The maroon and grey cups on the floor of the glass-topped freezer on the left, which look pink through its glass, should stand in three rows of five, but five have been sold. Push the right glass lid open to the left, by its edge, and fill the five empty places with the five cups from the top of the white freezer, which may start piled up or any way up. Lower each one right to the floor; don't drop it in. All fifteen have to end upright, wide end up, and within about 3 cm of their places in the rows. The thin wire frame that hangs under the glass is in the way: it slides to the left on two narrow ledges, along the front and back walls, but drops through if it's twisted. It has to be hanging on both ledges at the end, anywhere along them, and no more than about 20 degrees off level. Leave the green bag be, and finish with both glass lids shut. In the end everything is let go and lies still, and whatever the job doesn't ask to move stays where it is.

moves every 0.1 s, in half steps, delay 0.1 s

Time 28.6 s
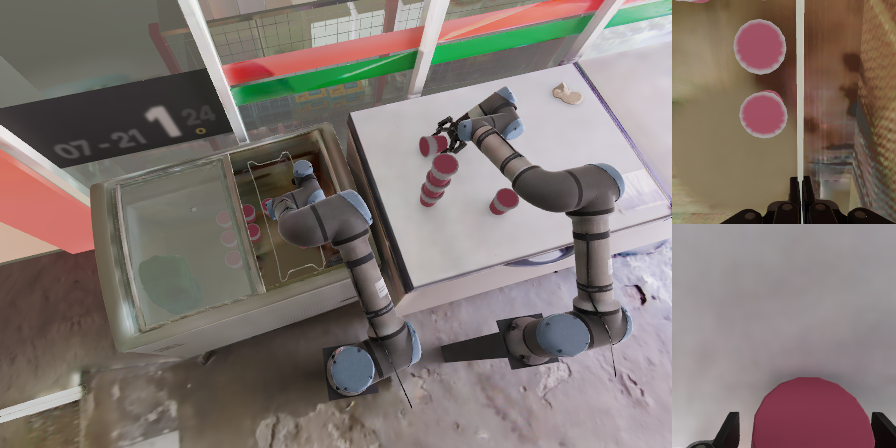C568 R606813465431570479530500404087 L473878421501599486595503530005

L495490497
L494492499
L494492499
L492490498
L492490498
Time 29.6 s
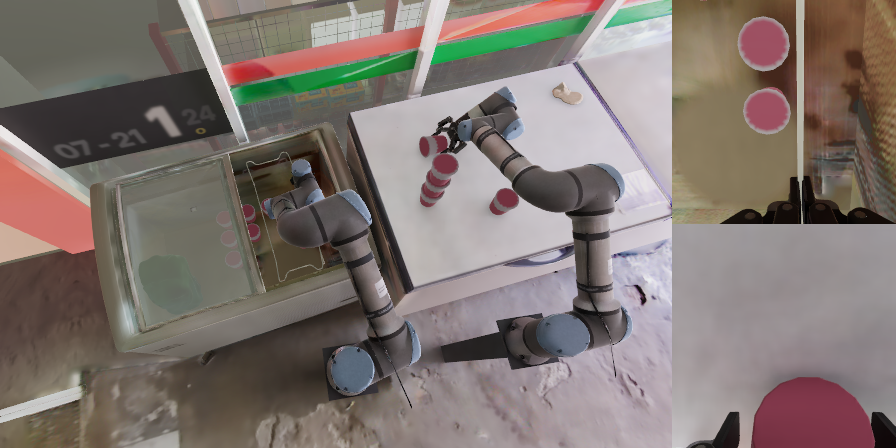C568 R606813465431570479530500404087 L472876420501599485595503530005

L492488500
L492488500
L492490500
L494492501
L494494499
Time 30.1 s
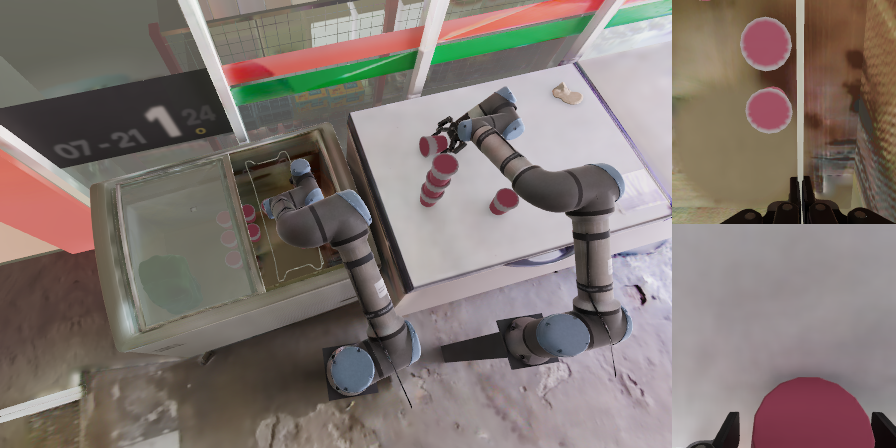C568 R606813465431570479530500404087 L471875420501599485595503530005

L495496497
L493498496498500500495
L493502494
L495504495
L495504497
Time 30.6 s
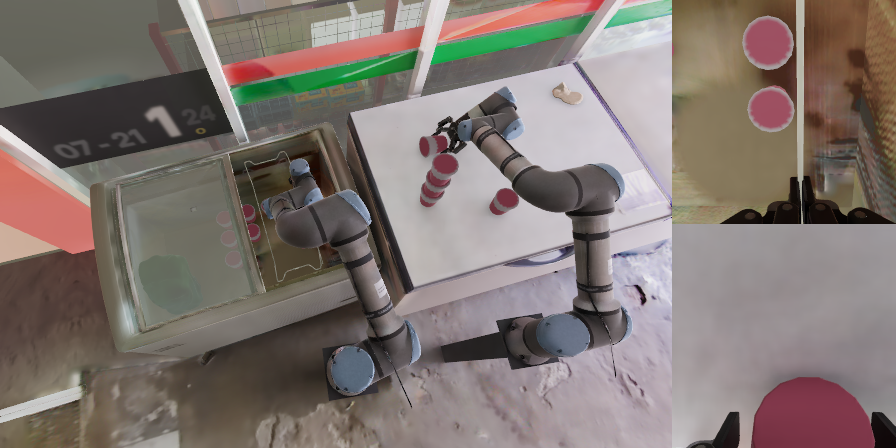C568 R606813465431570479530500404087 L470875420502599485595503530005

L495506497496500499495
L495506495
L495508495
L495510493
L495510495
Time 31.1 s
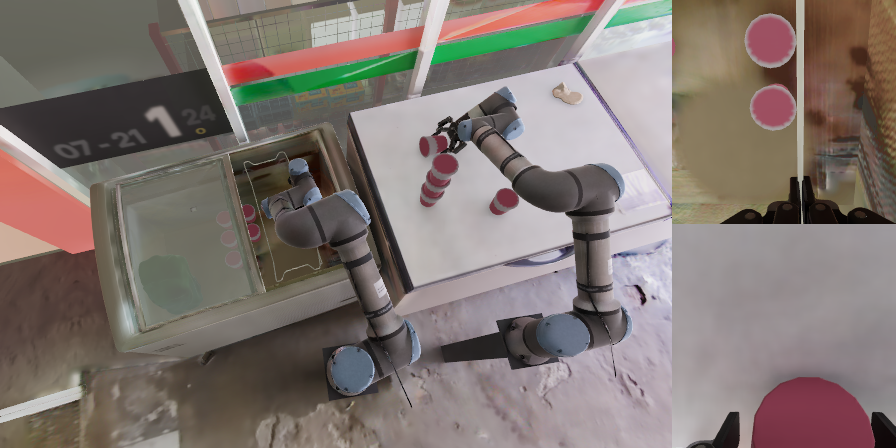C568 R606813465431570479530500404087 L469875419502599484595503530005

L495510495496500499495
L495508495
L497508495
L497508495
L497510495
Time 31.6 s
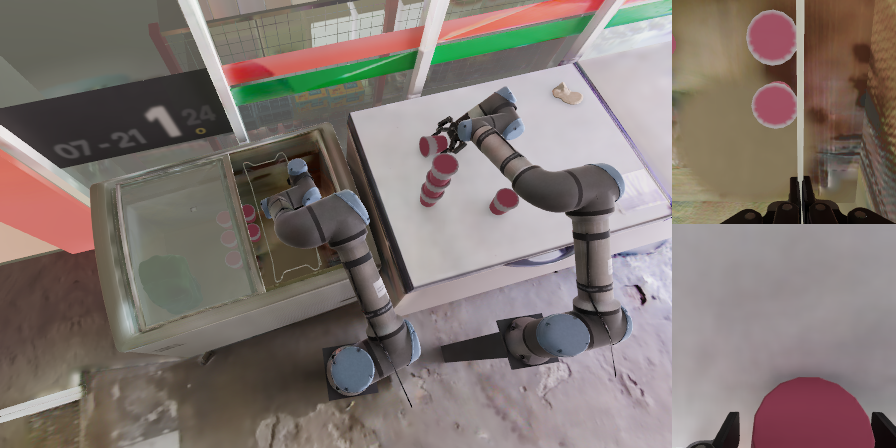C568 R606813465431570479530500404087 L469876418502598482595503530005

L497510495
L497510493498500498495
L497510493
L497512493497500497496
L497512495
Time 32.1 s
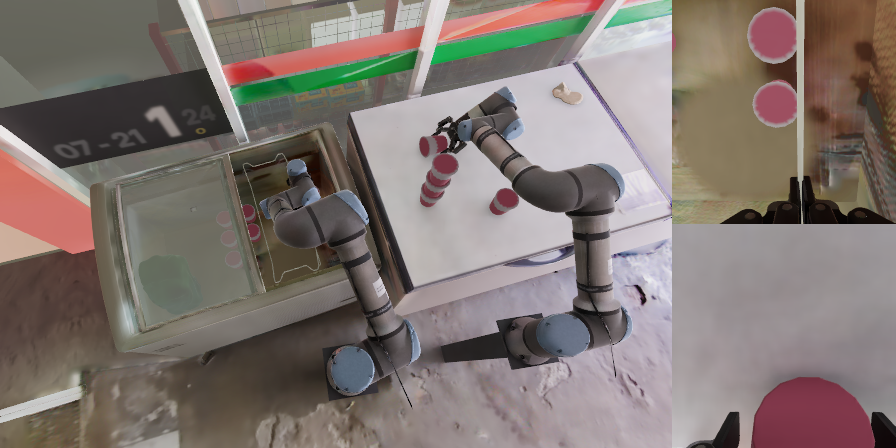C568 R606813465431570479530500404087 L468876418503598482595503530005

L497512495
L497510495
L497510495
L497510495496500499495
L497510495
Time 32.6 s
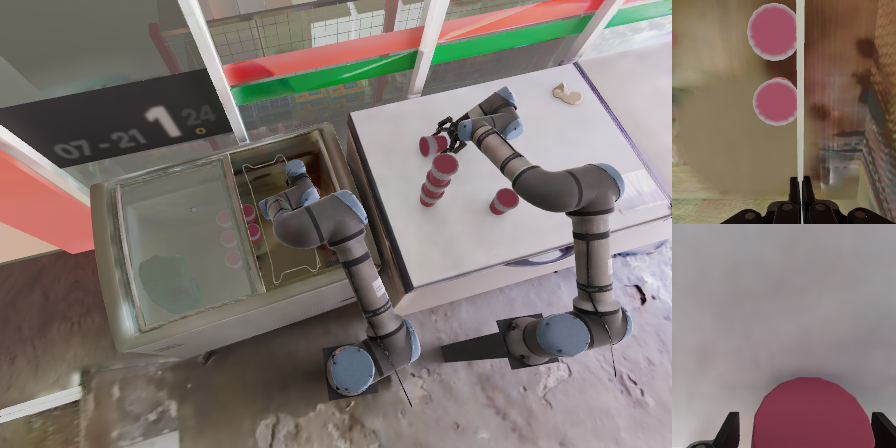C568 R606813465431570479530500404087 L468877417503598481595503530005

L497510495
L497510495
L497510495
L497510495
L497510493
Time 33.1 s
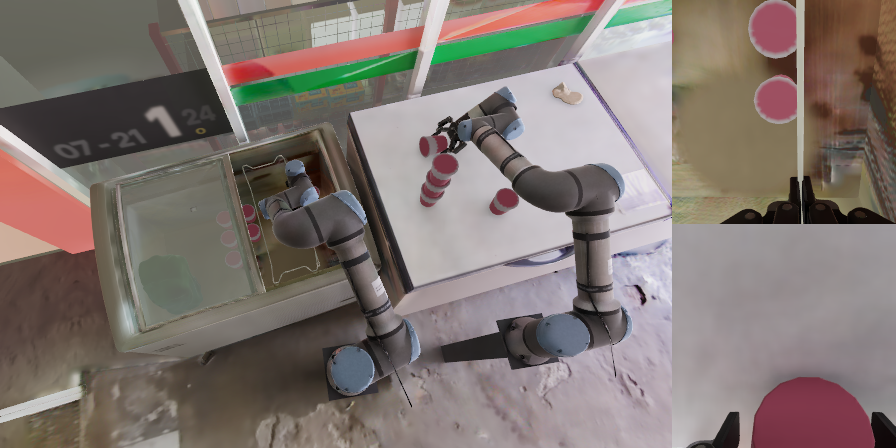C568 R606813465431570479530500404087 L467878417503598479595503530005

L497510495498500500495
L497512493
L497512493496500499495
L497512493
L497510495
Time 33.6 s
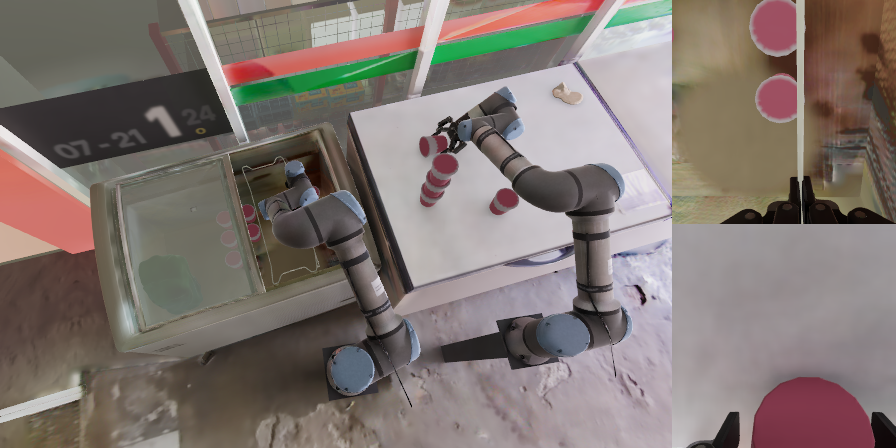C568 R606813465431570479530500404087 L466879416503598479595503530005

L497510495
L497510495496500499495
L497510495
L497512493
L497510495
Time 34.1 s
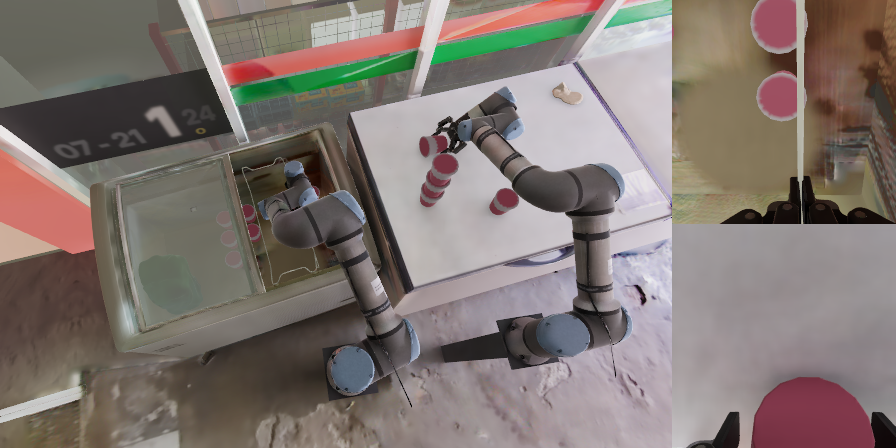C568 R606813465431570479530500404087 L466880416504597477595503530005

L497510495
L497510495498500500495
L497510495
L497510493497500497495
L497510493
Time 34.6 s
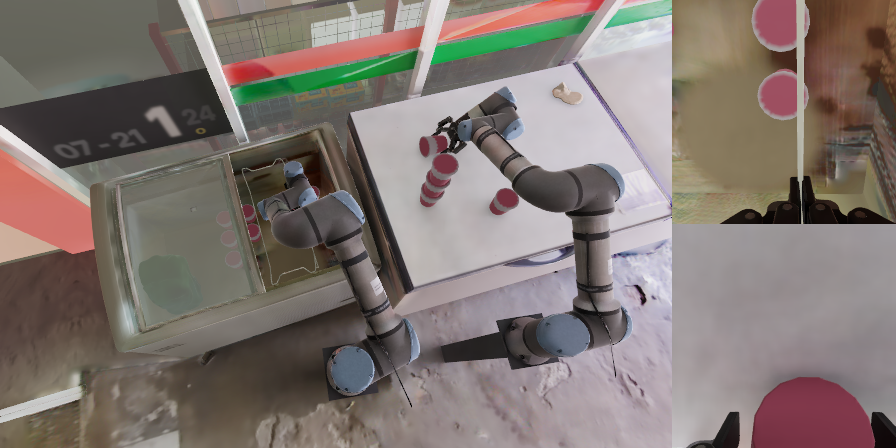C568 R606813465431570479530500404087 L465881415504597476595503530005

L497510493
L497512493
L497512495
L497512495496500499495
L497512495
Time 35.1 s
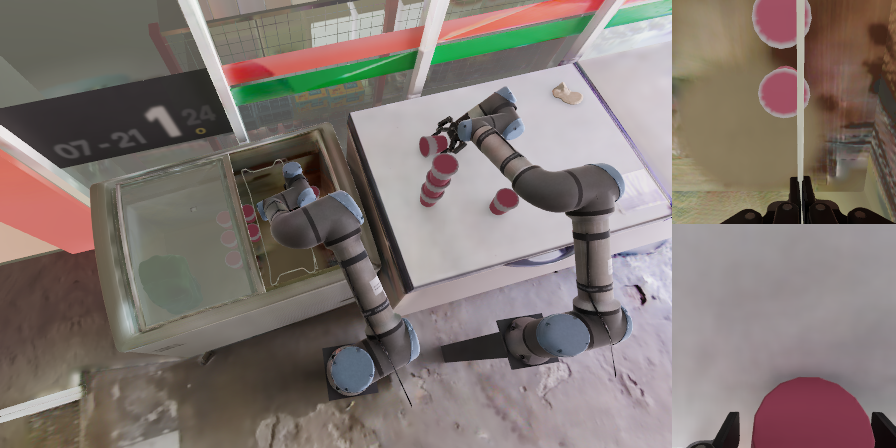C568 R606813465431570479530500404087 L465882414505597475596503530005

L497510495
L499508496
L499506496
L500506498
L500504498
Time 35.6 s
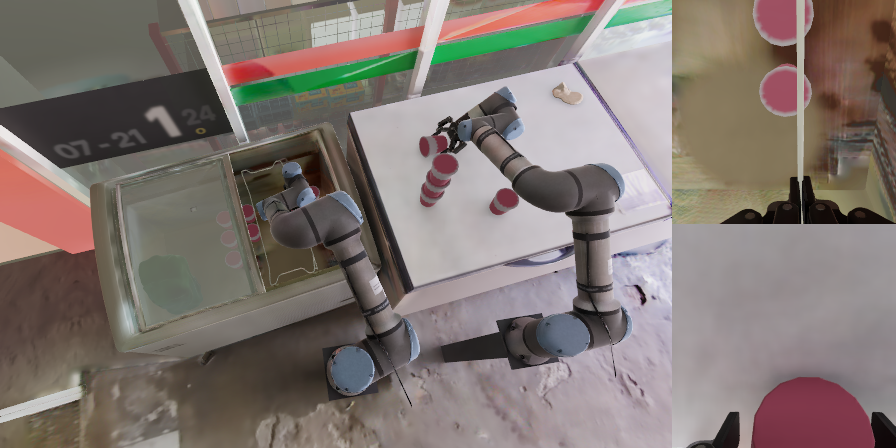C568 R606813465431570479530500404087 L465882414505596474596503529005

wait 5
L500502500
L500504500
L500506498498500500495
L500508498
L501510496
L501510496498502502495
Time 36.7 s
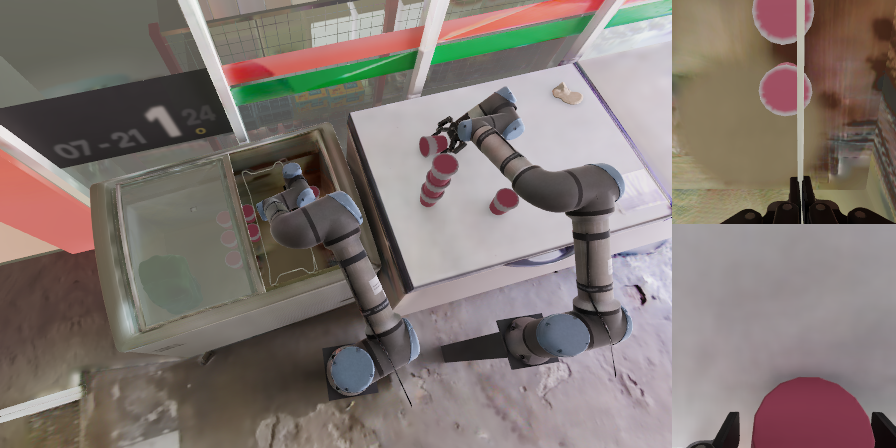C568 R606813465431570479530500404087 L465884413505596473596503529005

L500508498
L500504498
hold
hold
hold
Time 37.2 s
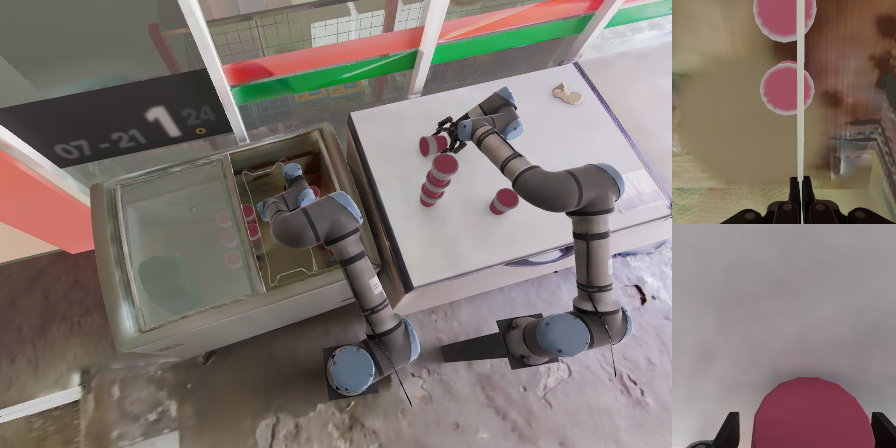C568 R606813465431570479530500404087 L465885413504596473596504529005

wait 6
L500502500500498500495
hold
hold
hold
hold
L500500500500498500514
hold
hold
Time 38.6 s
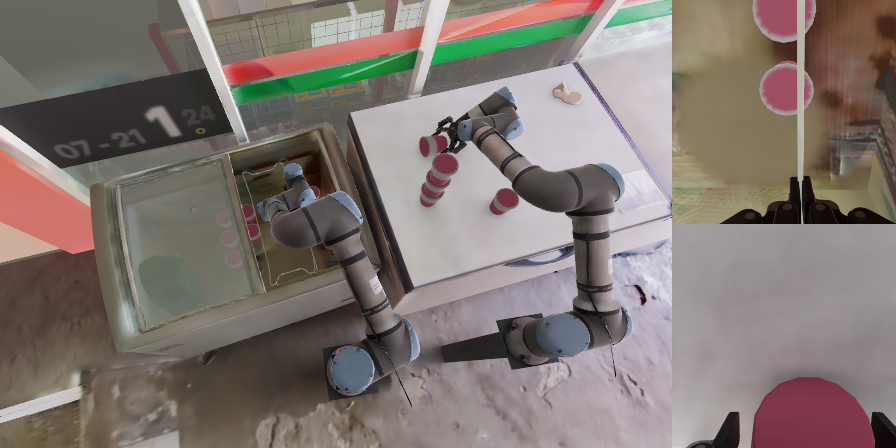C568 R606813465431570479530500404087 L465885413504596473595504530005

hold
hold
L500500500500500500490
L500500500500500500490
L500500500500500500490
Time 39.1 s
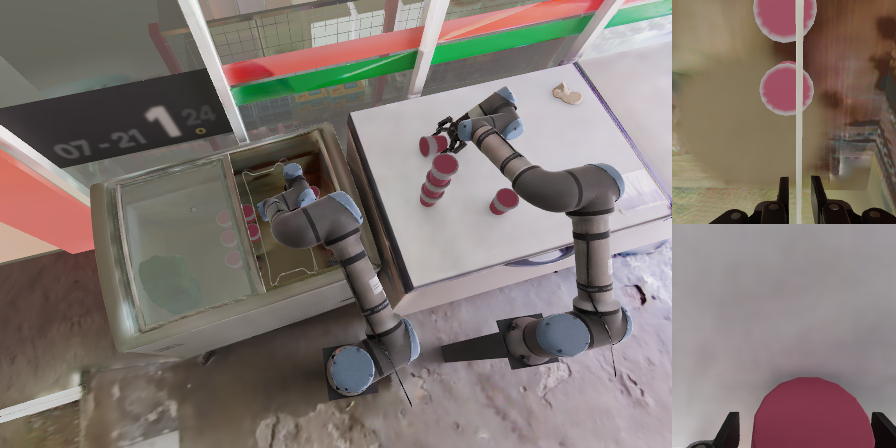C568 R606813465431570479530500404087 L465885413504596473595504530019

hold
L500500500500500500494
hold
hold
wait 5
L500500500500500500522
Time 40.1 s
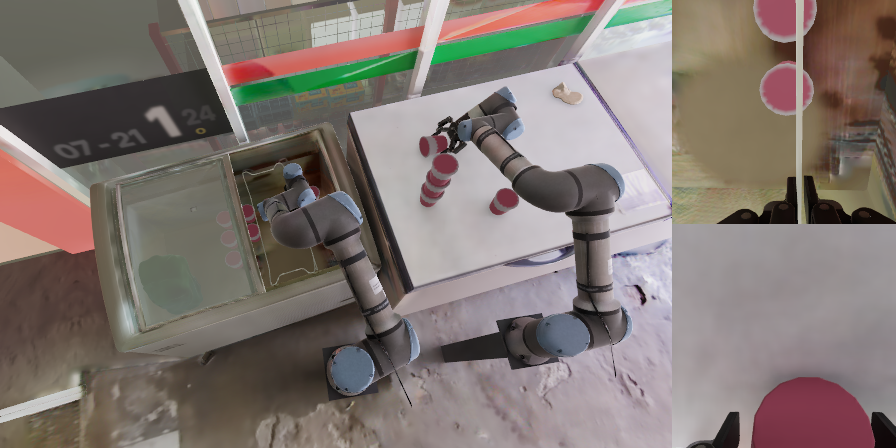C568 R606813465431570479530500404087 L465885413504596473595504530008

L500500500500500500522
L500500500500500500522
L500500500500500500522
L500500500500500500515
hold
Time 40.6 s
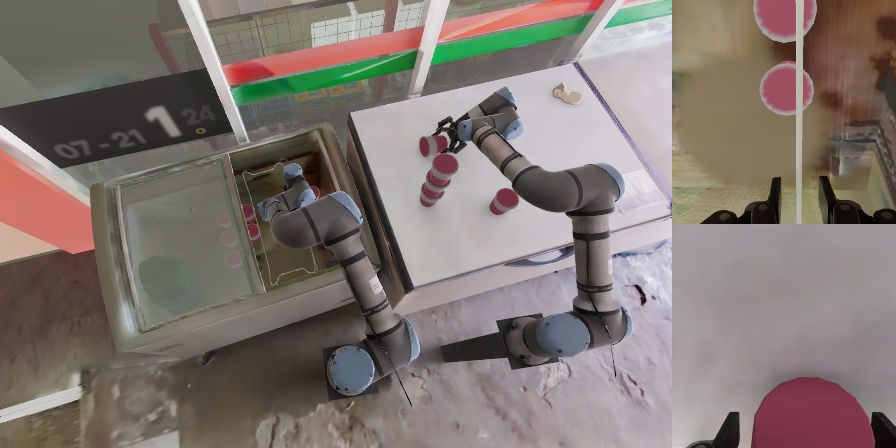C568 R606813465431570479530500404087 L465885413504596473595504530031

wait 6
L498500502497502514500
L498500502494502529500
L497498503491502549500
L497498505488502563500
L497498505491502561500
L499498504492502556500
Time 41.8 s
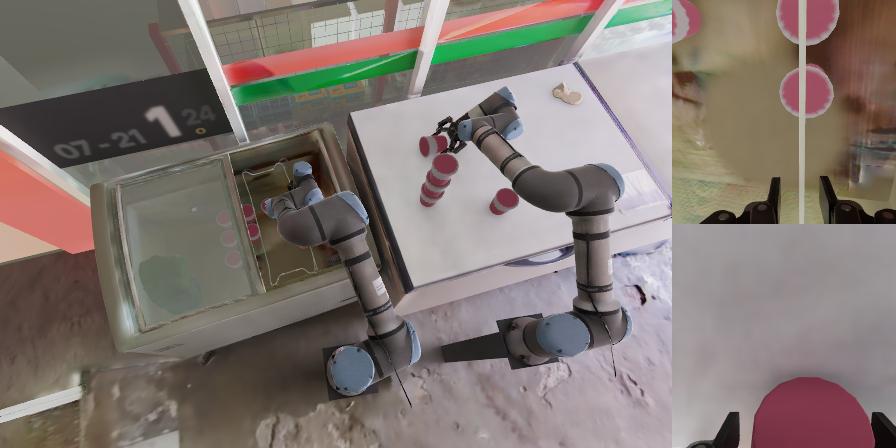C568 R606813465431570479530500404087 L464885413485594469593525529030

L499498504495502540500
L501498504496502526500
L502500502497500514500
L502500502498500508500
hold
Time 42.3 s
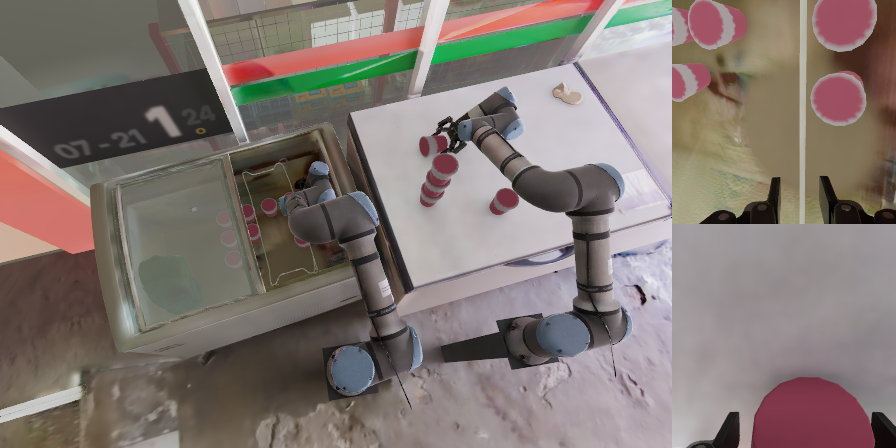C568 R606813465431570479530500404087 L464885414469589467587540527030

hold
hold
hold
hold
hold
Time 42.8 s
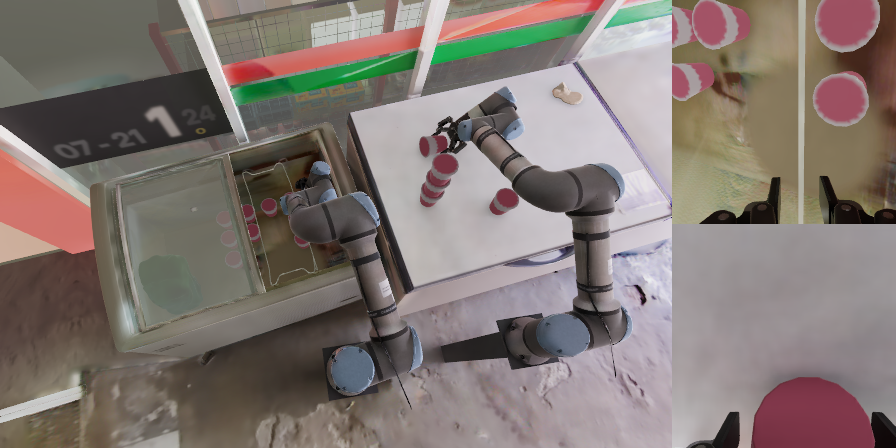C568 R606813465431570479530500404087 L464885414468589466587542527030

hold
L498506498
L498510498
L498510498500500498484
L498508498500500498484
L498504498500500500478
L498502500500500500478
L498500500500500500476
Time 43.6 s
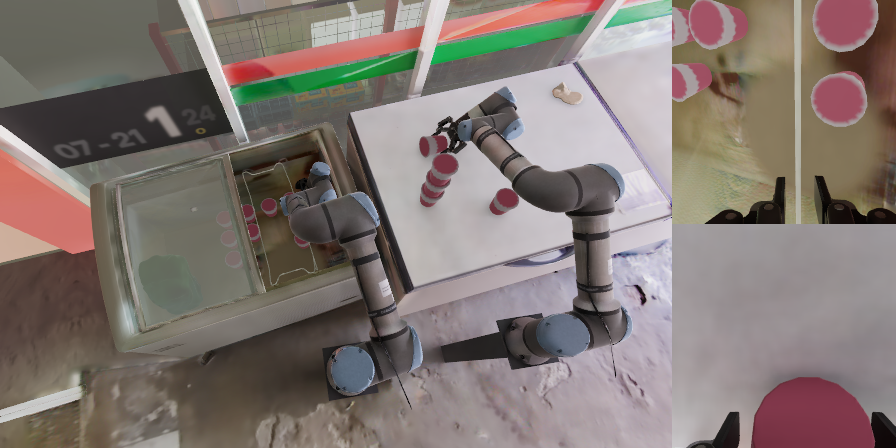C568 R606813465431570479530500404087 L464886414469589467587541527014

L498498498500500500486
L498498500500500500488
L500498500500500500492
L500494500500500500494
L500492500502500500494
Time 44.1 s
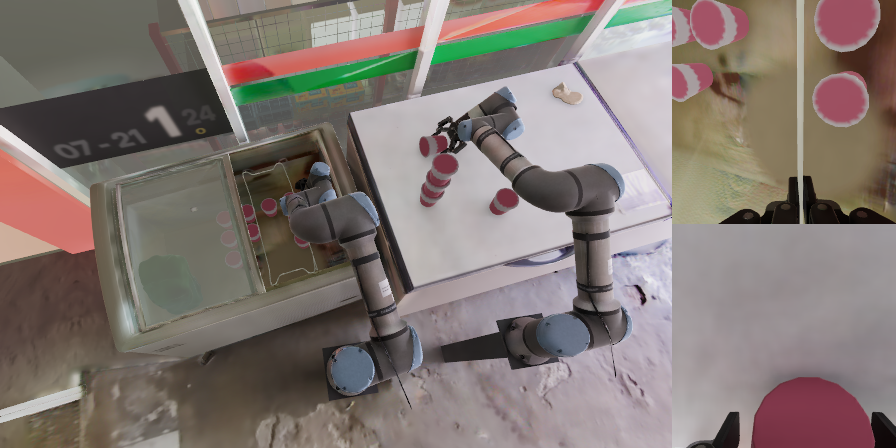C568 R606813465431570479530500404087 L464886414468589467587541527006

L498488500502500500494
L498486500
L496486501
L498486502
L498490502
L497492503
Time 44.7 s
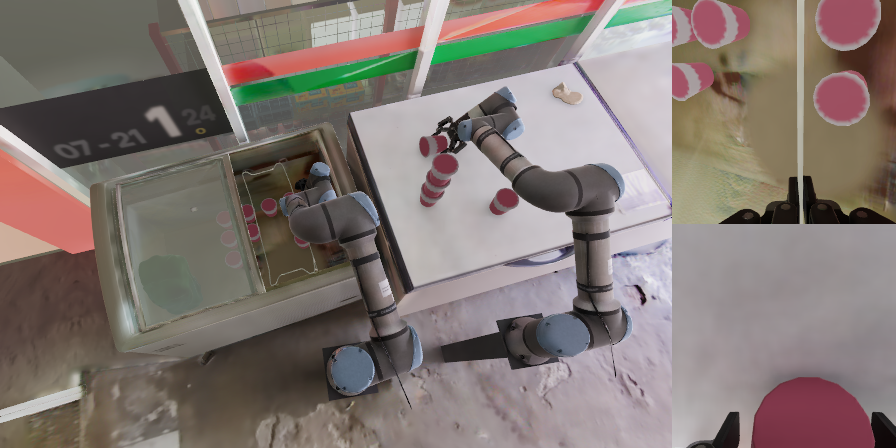C568 R606813465431570479530500404087 L464885413468589467587541527006

L497492503
L499494504
L499494504
L500494502
hold
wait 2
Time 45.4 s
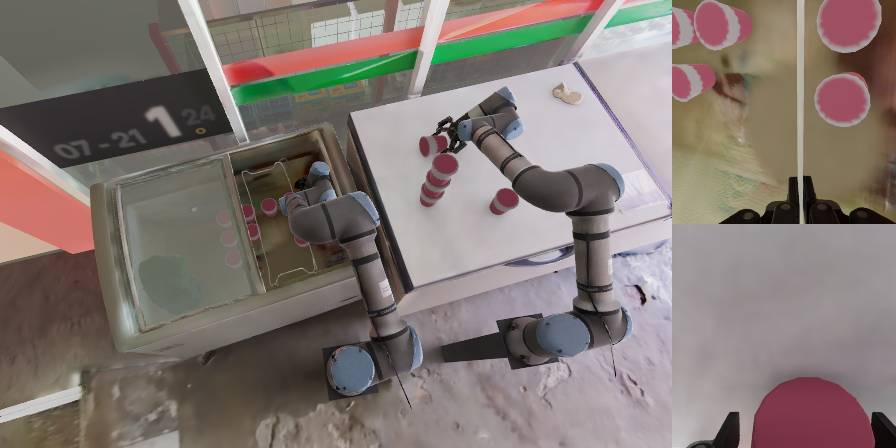C568 R606813465431570479530500404087 L463884414468589467587541528006

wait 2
L483504494
L468504489
L450504485
L439504481
L433504479
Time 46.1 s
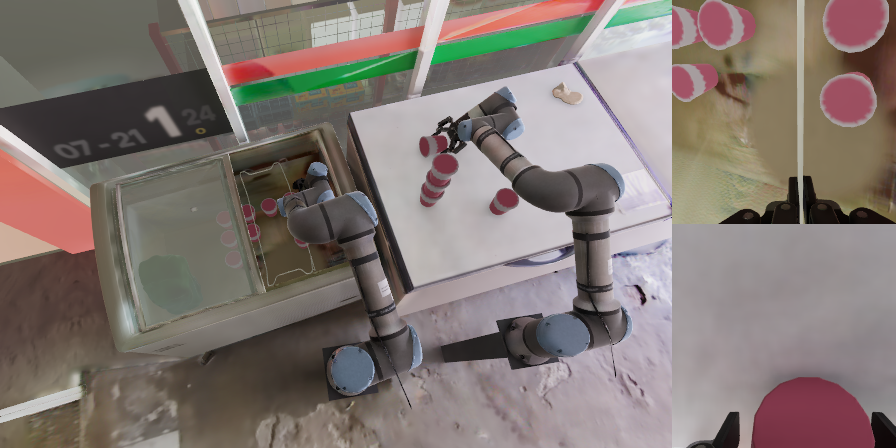C568 R606813465431570479530500404087 L460884412468589467587541527006

L429504479
L427502478
L425502476
L414502471
L402502469
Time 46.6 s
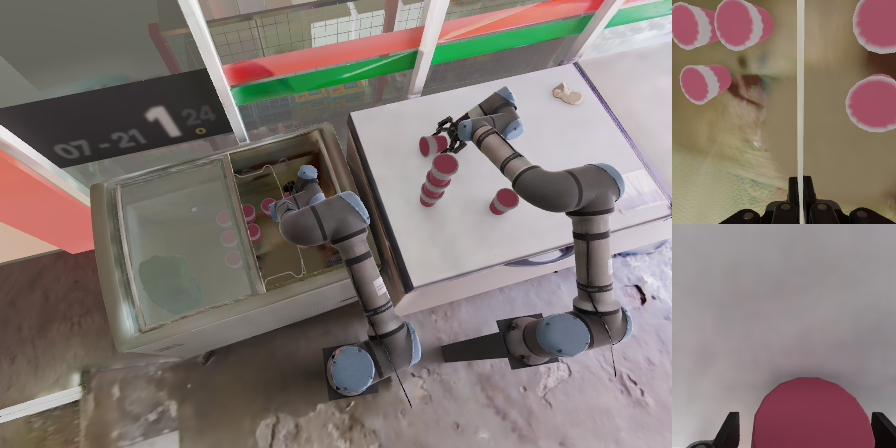C568 R606813465431570479530500404087 L449884409468589467587541527006

L389502466
L381500462
L375502461
L374504459
L374506459
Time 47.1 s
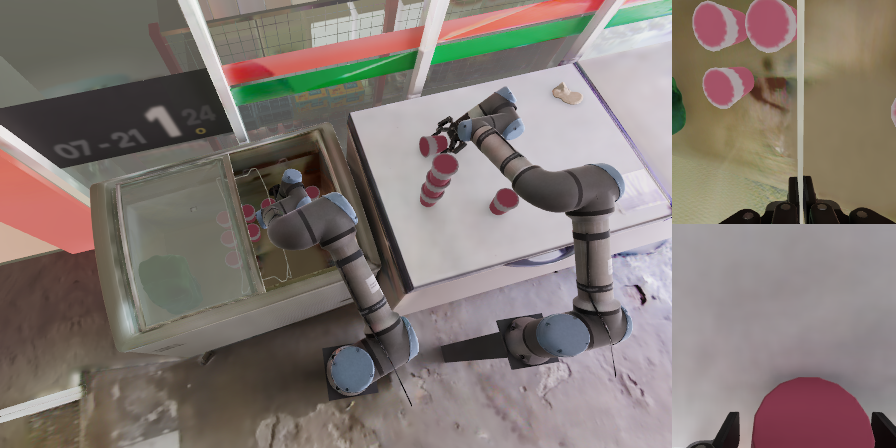C568 R606813465431570479530500404087 L432884404468589467587541528006

L372504458
L372504460
L374504459
L391504464
L408504470
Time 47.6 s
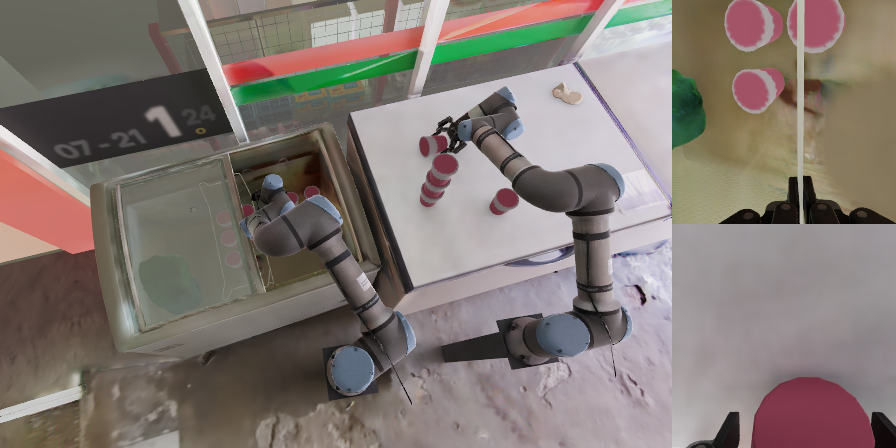C568 R606813465431570479530500404087 L413884398468589467587541528006

L437504480
L460504487
L477504493
L489504496
L495504497
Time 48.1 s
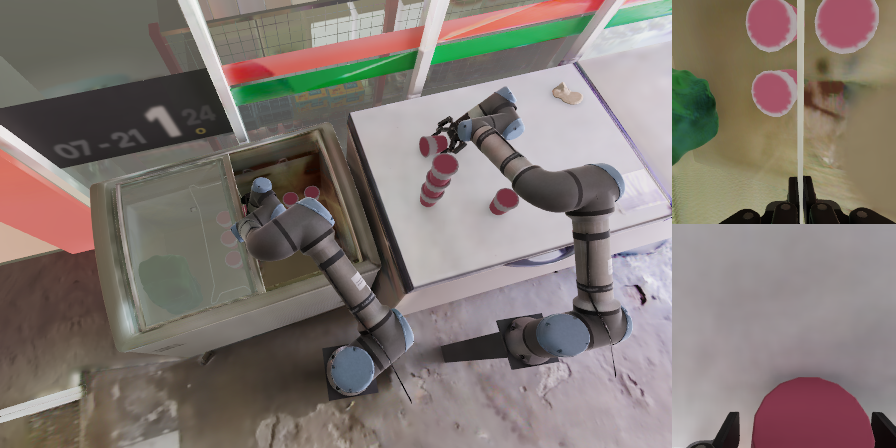C568 R606813465431570479530500404087 L405884395468589467587541528006

L496504499
hold
hold
hold
hold
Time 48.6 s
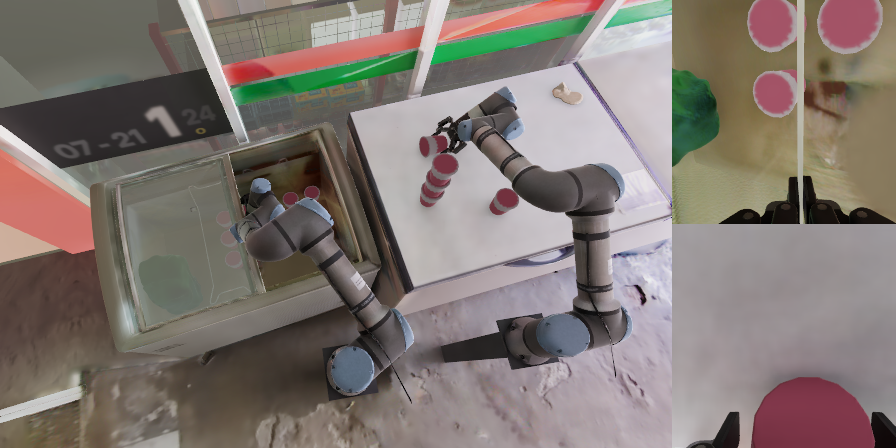C568 R606813465431570479530500404087 L405885395468589467587541528006

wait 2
L502500500
L502502500
L502504500
L502506500498500500494
L502506500
L500506500
L500504500498500500514
hold
L500502500500500500524
L500502500500500500524
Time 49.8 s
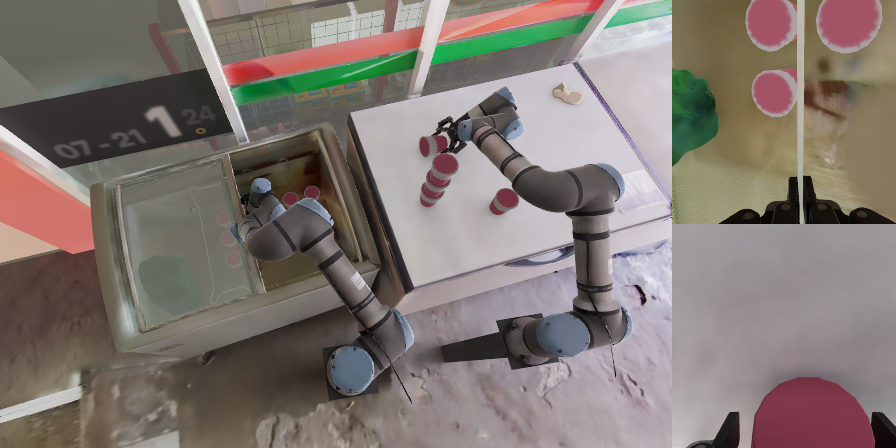C568 R606813465431570479530500404087 L405885395468589466587541527008

L500502500500500500522
L500502500500502498510
L500502500500500500506
hold
hold
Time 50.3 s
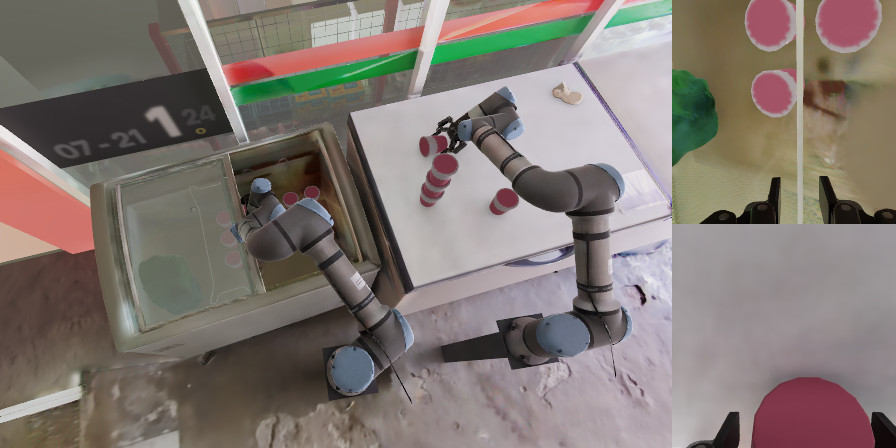C568 R606813465431570479530500404087 L405885395468589467587541527030

hold
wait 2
R519488506 L509482506500500500540
R538474512 L516464512500500500540
R563456512506496499500 L546446522500500500540
R582440509513492497500 L575432532500502500540
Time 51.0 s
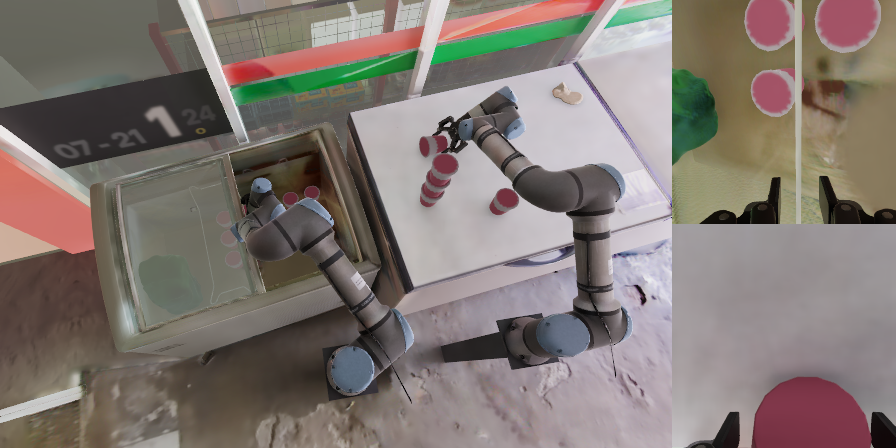C568 R608812465431570479530500405087 L406884396468589466587541527038

R602416481537476488500 L614416541501504496540
R616398453560462480500 L645404548501506494535
R633382424582450473500 L667388550503510488520
R643372404595440467500 L681378551504514482517
R651364389598438464500 L689372553507522477514
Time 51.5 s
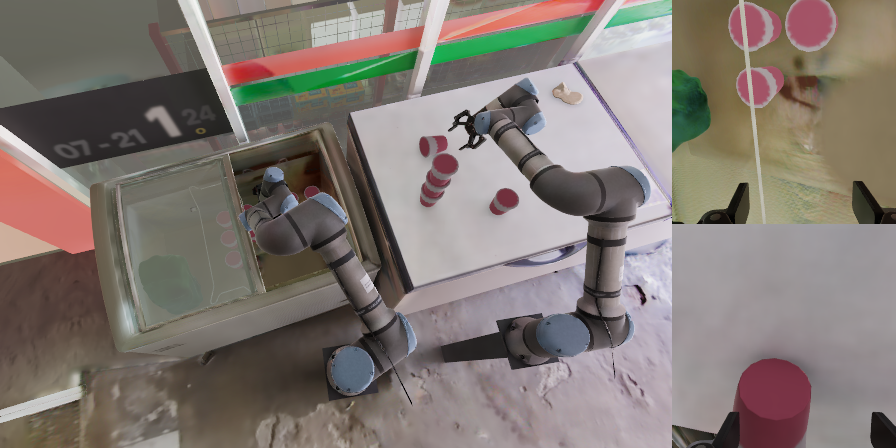C568 R625798460440579488546521414087 L425870403470590468589538525082

R654362382598438464500 L693368554510528472505
R654362374590442464500 L695368556515536468500
R653364367581444464500 L696370557520542465500
R653366361571450466500 L700372559527548461500
R652368357561456466500 L702374562532554458500
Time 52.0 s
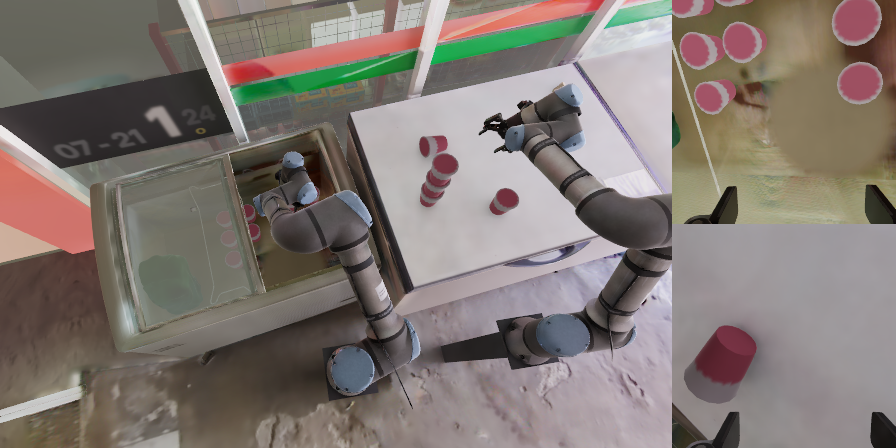C568 R645779444455589510572543445087 L451853410479595477596525513087

R650372352550460468500 L703378566537560453500
R649374350544466468500 L704380568542566450500
R647376348537468469500 L706382571548572447500
R647376348535468469500 L705382573553578444500
R647376348534468466500 L707384575560582441500
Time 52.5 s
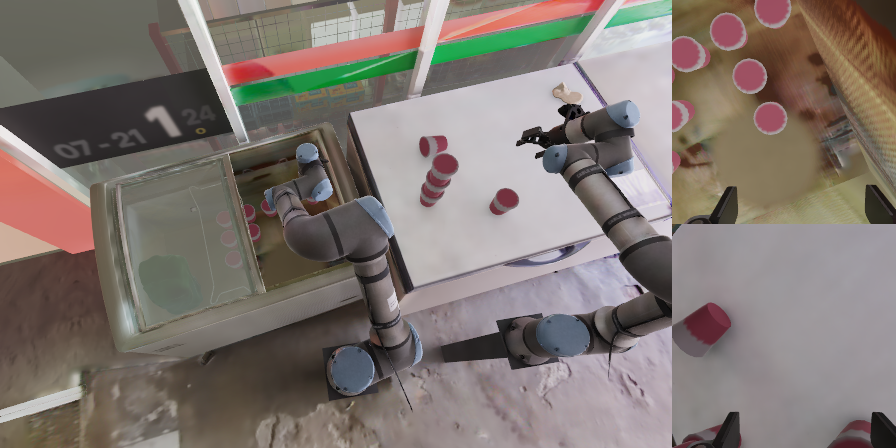C568 R670758420467590527588540476087 L484834421503600502598498481087

R647376348532468466500 L709386576564586438500
R647374348532466464500 L711388576566588439500
R647374348531466462500 L711390576566586439500
R645374351531466460500 L713392576563582444500
R644376355532466458500 L713394576560576448500
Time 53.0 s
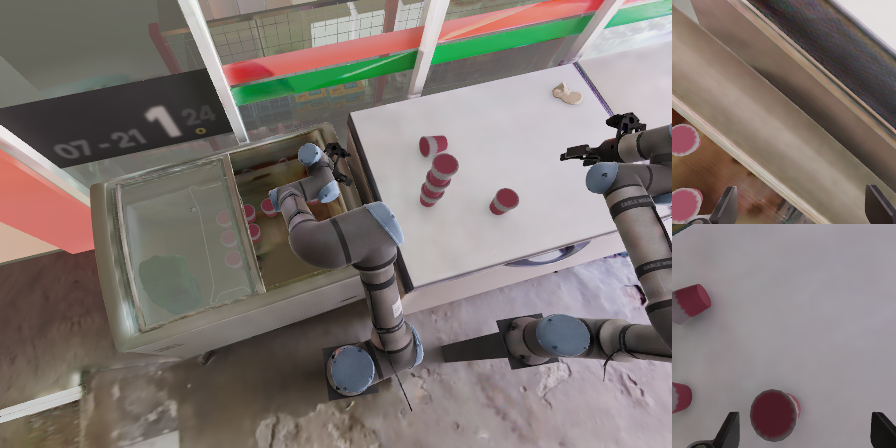C568 R692738398477590538597525498087 L515818433540588524576482437087

R631388369529468459500 L713398576557570453500
R617398382526470463500 L713404575552564456500
R592420407521476470500 L713410575547556461500
R569438429515482477500 L715412573542548464500
R545458454509488486500 L714418573537540469500
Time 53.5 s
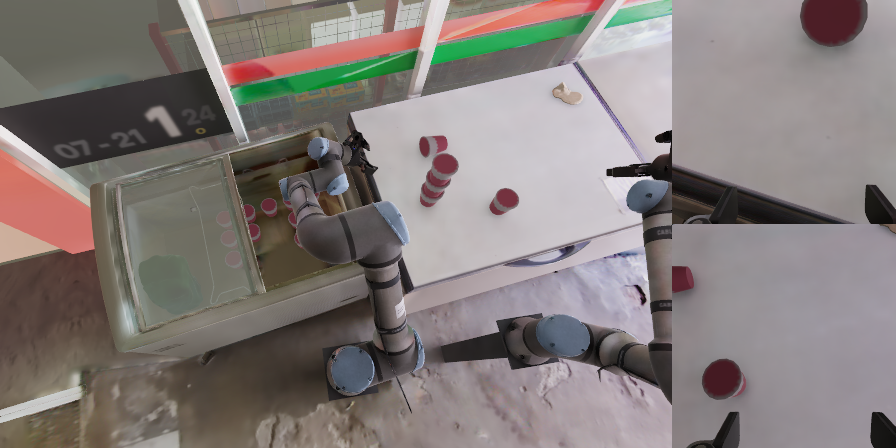C568 R710723380487587548599506515087 L547804445568568528546489412087

R527474471506494491500 L712424570532534474500
R514486485503496497500 L691434564527526481500
R508492491 L670444555521520486500
R503496497 L634456543515512489500
L603466533510508492500
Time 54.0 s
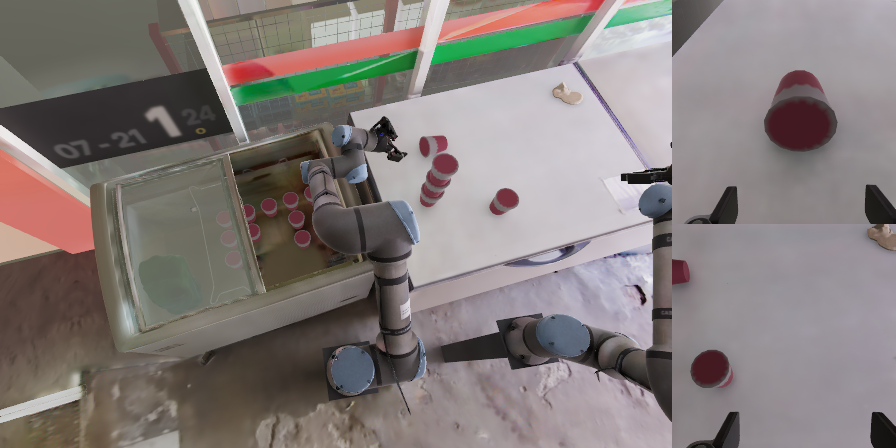C568 R713720377489586549598502518087 L575794455579556526532499405087

L567478521505504495500
L541486511
L523494505
L512496503
L506498501
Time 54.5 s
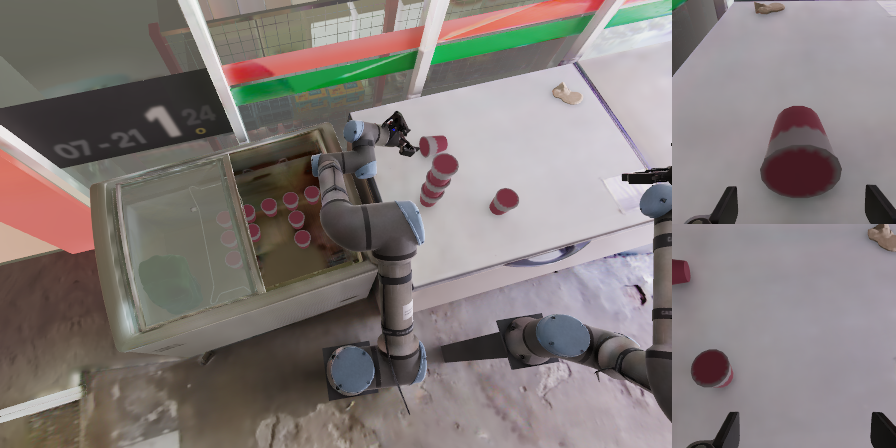C568 R713720377489586550598502518087 L583791457580554526531500405087

L504498501
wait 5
L518508504500500498500
L536514506
L563526512503500495500
L583534516504500493500
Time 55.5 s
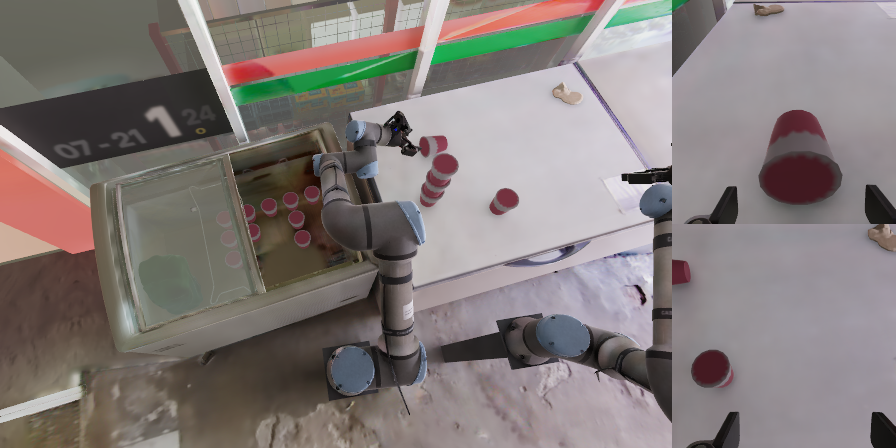C568 R713720377489586550598502518087 L586792458581553526531500405087

L584540518504502493500
L582544518501502494500
L572546518
L566548518
L556544516
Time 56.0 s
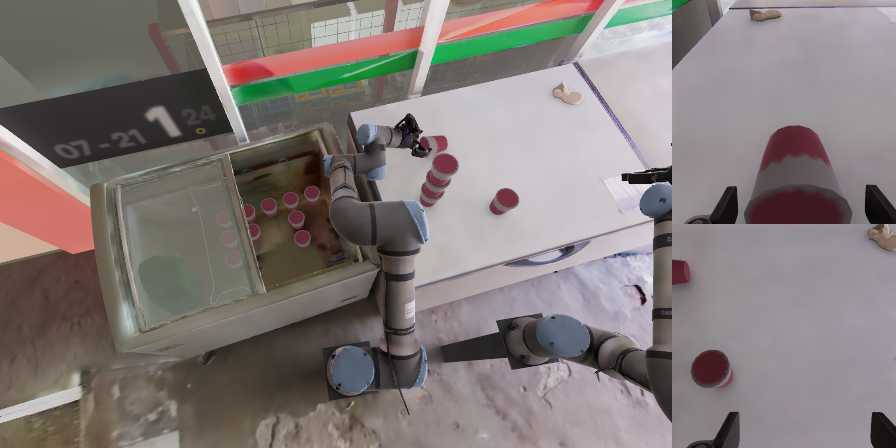C568 R713720377489586550598502518087 L598798461582550526530500405087

L546540514
L532530511
L519520506
L511510504500498500493
L506504501500498500493
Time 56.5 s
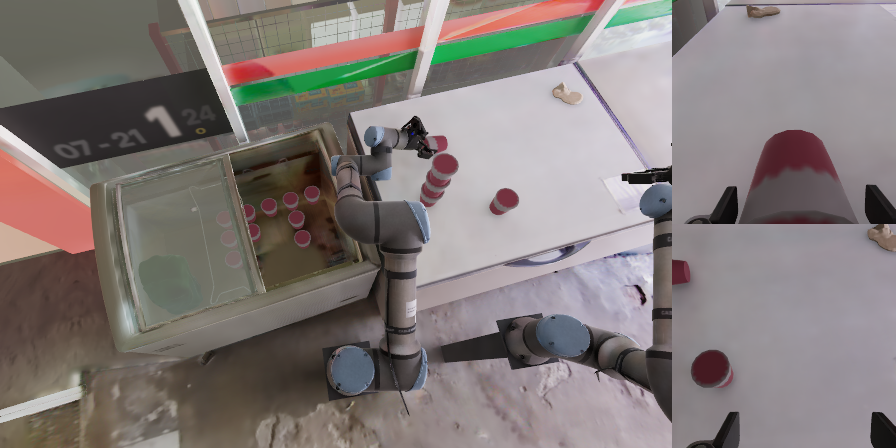C568 R713720377489586550598502518087 L604803462583550526530500404087

L502502500500498500488
L500500500500500500488
L500500500500500500460
L500500500500500500460
L500500500500500500460
